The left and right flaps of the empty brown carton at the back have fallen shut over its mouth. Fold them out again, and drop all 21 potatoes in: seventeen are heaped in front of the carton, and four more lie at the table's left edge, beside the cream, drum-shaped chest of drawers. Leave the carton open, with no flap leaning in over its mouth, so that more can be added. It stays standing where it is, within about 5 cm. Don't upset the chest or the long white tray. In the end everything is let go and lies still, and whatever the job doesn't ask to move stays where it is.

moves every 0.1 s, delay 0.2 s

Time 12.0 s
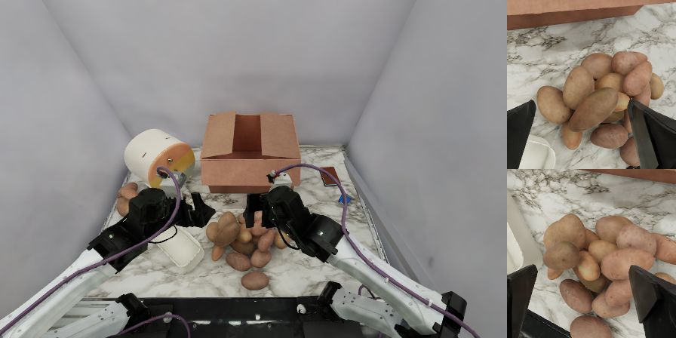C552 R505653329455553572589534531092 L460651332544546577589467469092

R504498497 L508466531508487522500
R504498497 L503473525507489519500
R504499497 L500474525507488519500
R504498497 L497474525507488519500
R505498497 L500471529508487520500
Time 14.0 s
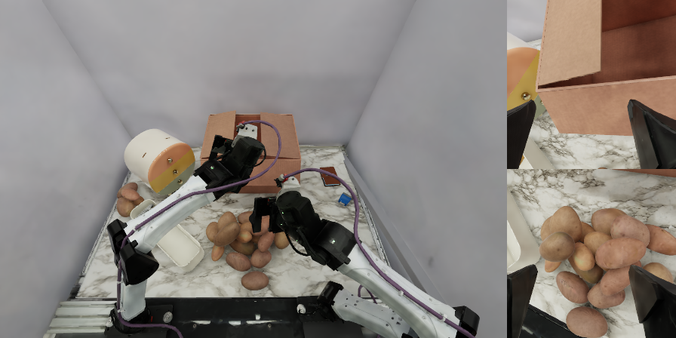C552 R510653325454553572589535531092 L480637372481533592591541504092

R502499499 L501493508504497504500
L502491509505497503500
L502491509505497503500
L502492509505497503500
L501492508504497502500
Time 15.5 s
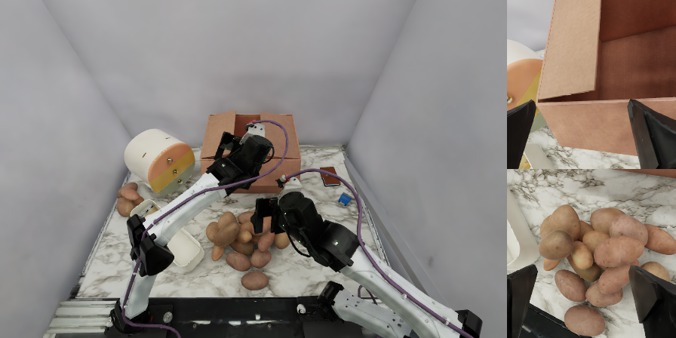C552 R510653325454552572588535532092 L482637377476528593587549508092

hold
hold
hold
hold
hold
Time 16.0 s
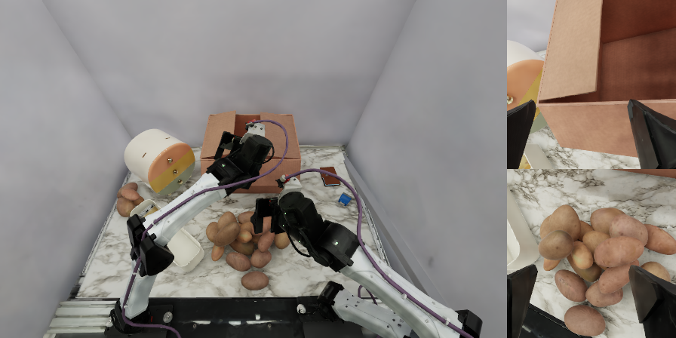C552 R510653325454552572588535532092 L482637378475527593587548509092

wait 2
L500498499
L500498499
R501498501501501498500 L498501505499500499500
R502496502502502497500 L495504511
R504492503502504495500 L493508519497499498500
R505487506503505494500 L491512527496499498500
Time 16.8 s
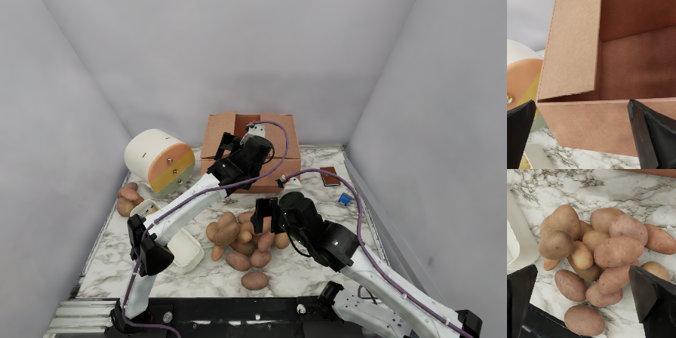C552 R511653325454552572588534531092 L482638378475528593587549509092

R505481507503505494500 L489515531495499498500
R504474507504505495500 L488522529493499500500
R506473507504505495500 L488521522493500500500
R506475506503505494500 L489518518494501500500
R507478505502505494500 L488513510495502500500
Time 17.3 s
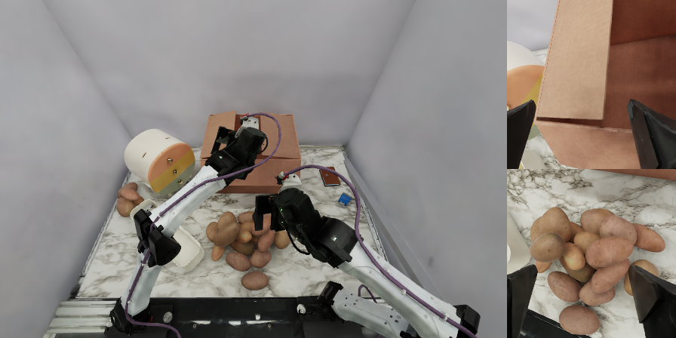C552 R512651326461555574592529527092 L477640387472530591587547511092

R507478504502504494500 L488509507496502499500
R507479503502504494500 L488507503496502499500
R508478503502504494500 L488497501499502498500
R500500500500500500500 L500500500500500500500
R500500500500500500500 L500500500
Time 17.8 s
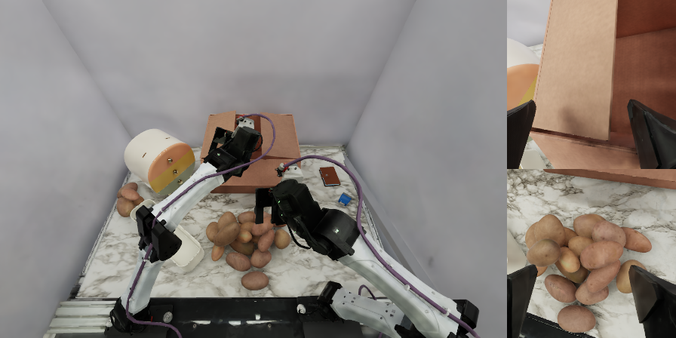C552 R514644328467557575594523523092 L474646391471534589587549510091

R499502499
R498494500
R498493501
R498494501 L500502501
R498493500 L500502501
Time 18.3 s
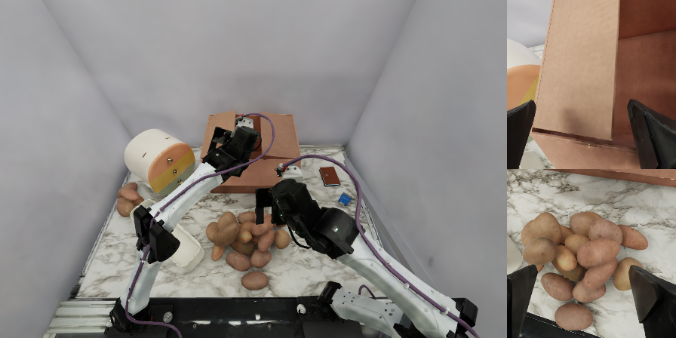C552 R515645328469559575595522523092 L473645390472533590587548510091

R497493500 L500503500
R498494501 L499503499
R498494501
R499494501
R499494501
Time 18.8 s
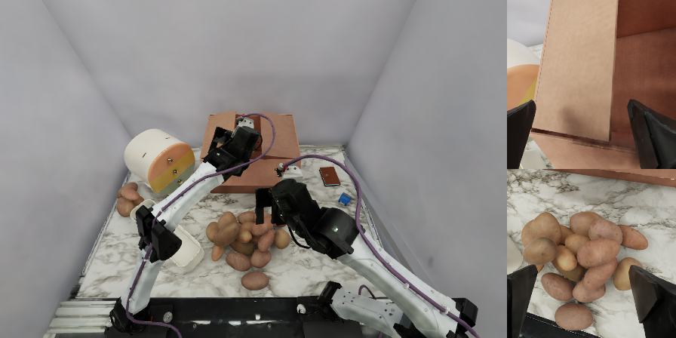C552 R515645328469559575595522523092 L473646391471534589587549509091

R499494501
R499496501
R499498501
hold
hold
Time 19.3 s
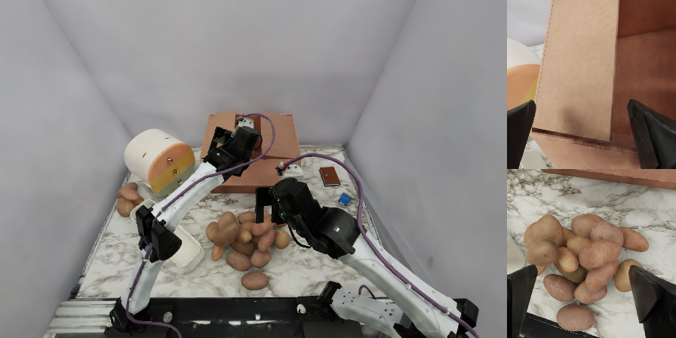C552 R514644328468557575595523523092 L473646391471534589587549510091

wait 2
L495497500
L490494500500501499500
L486490500501502500500
L482486499501503501500
L482483499502503504500
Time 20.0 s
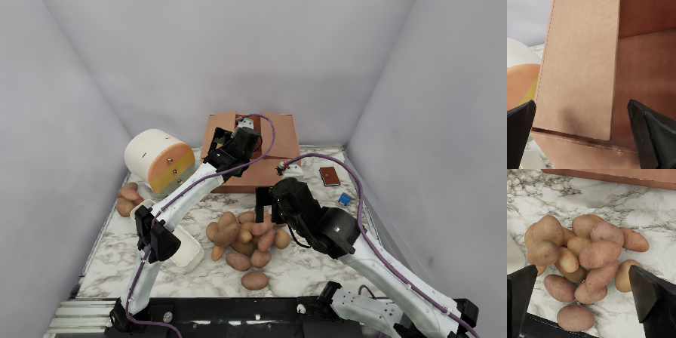C552 R514644328468557575595523523092 L473646390471533590587548511091

L484480499503502506500
L490478500505501507500
L494475500506501507500
L495473499507500507500
L496470498508500507500
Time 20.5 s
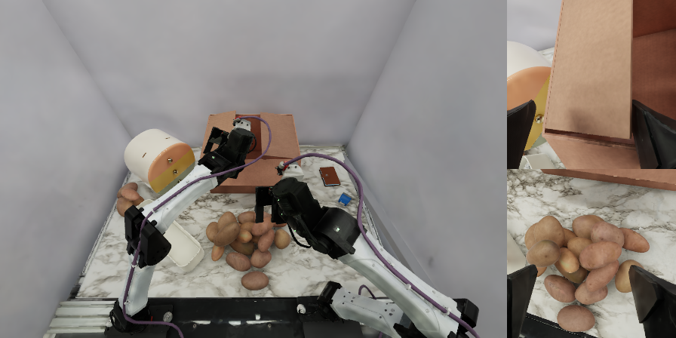C552 R514644328468557576595523523092 L469645390471530591584554509092

R501496505499502497500 L496468497509499508500
R502491510499503495500 L496465497509499508500
R503486515501506490500 L495461496509498510500
R507485516502508486500 L494459496509498510500
R509487515504509482500 L487450495509499511500
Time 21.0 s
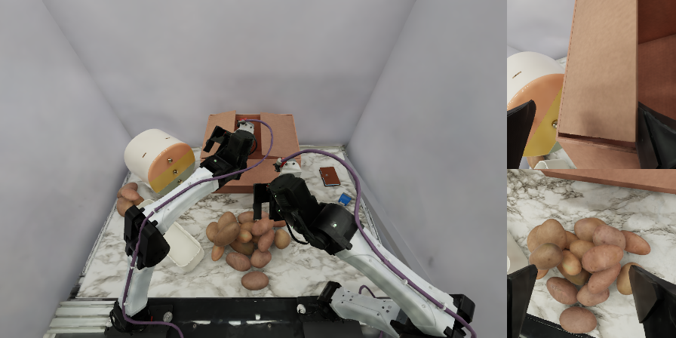C552 R512641330469557576595522522092 L469643390469523592576564510092

R509488513505509480500 L480443494508500512500
R509488515506510478500 L469437494507502507500
R510486520507511476500 L461434494507503501500
R512489516505510480500 L464445496506503497500
R512491519504510480500 L462454498506505493500
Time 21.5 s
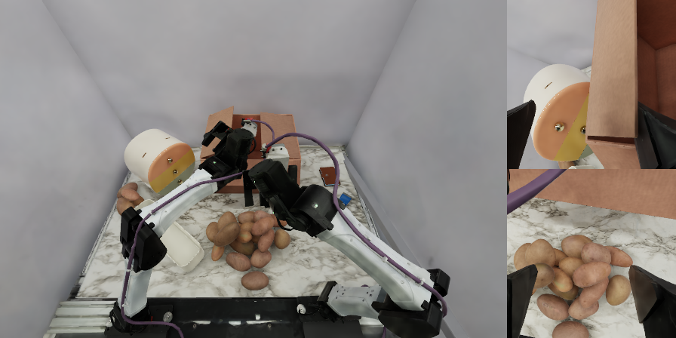C552 R510634337484556581599506516092 L466634389468515593565575510092

R512491520504510480500 L463466500505507492500
R509489528505510478500 L463476500505510489500
R507492534505511476500 L458476501506510487500
R508497536504511474500 L456480501507509484500
R510499538504512474500 L458483502508510481500
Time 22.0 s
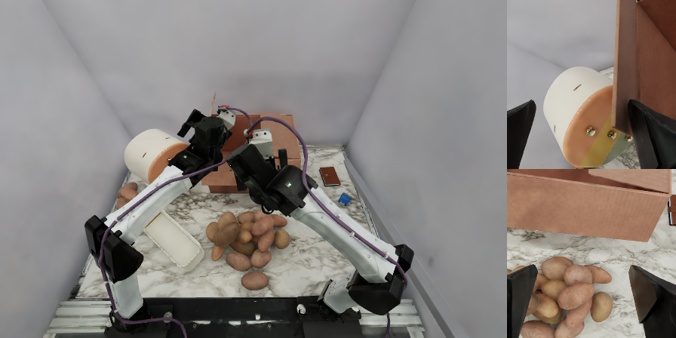C552 R507628348501551586599487506092 L450623389471514595569571510092

R514501535503511476500 L463489502509510480500
R516501533503511477500 L467493502509511479500
R517501526502510481500 L470496502510511478500
R515500520502508484500 L473499503510512478500
R515501515501507486500 L477500499510512479500
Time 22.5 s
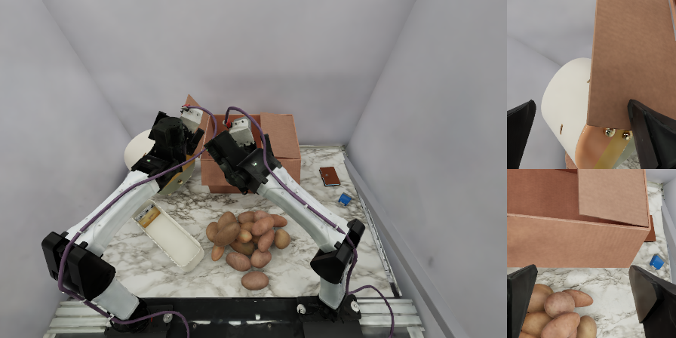C552 R504629363520544587594465496092 L429626388477518596580560508092

R514501512501507488500 L482500494510512480500
R512500513502507490500 L498489481510510485500
R511502513501506490500 L511477471510509489500
R510503512501506491500 L514469466509507493500
R509503513501506492500 L511470466507505494500
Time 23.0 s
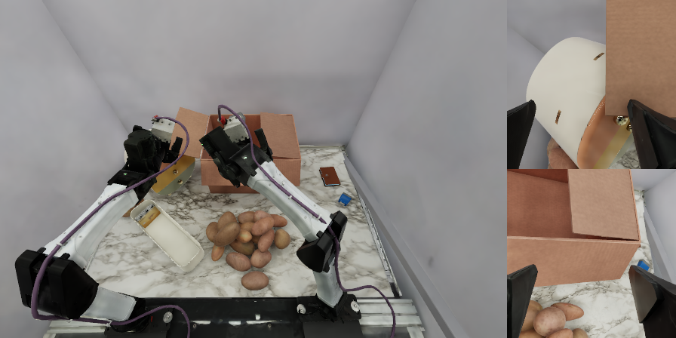C552 R504630369529540587589456491092 L415635384483521596589546506092

R508502513502506493500 L495484471502501494500
R507502513502506493500 L481501477495498493500
R508503513502506493500 L473516480490496493500
R507503513502506494500 L468523480488495492500
R509502509501505495500 L470526477488495491500
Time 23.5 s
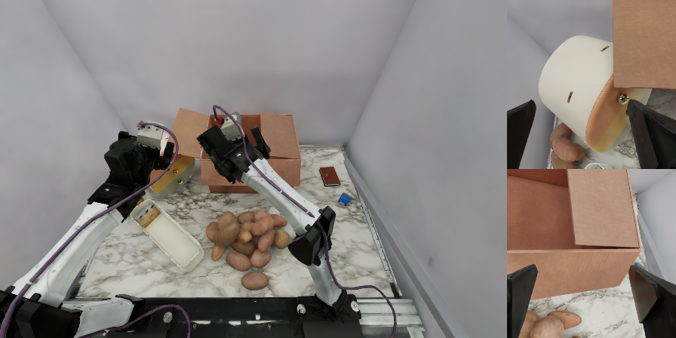C552 R503633374533538586587451488092 L414628372484517597591541508092

R510499505501504495500 L474525476489495491500
R511497502501504496500 L475525479490495490500
R511496501501504496500 L475526483491495489500
R511497500501504497500 L475529488492495489500
R511497500501504496500 L475530490492496488500
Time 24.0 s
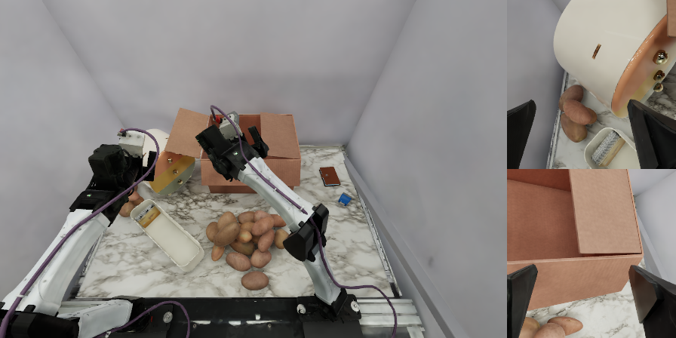C552 R502634377535537586585450487092 L398638363473532591591538514092

R510499500500503496500 L476529493494496488500
R508500499499502497500 L476528495495496487500
R505502499 L476531497495496486500
R502502498 L477534499495496485500
R501502498 L478536501494495482500
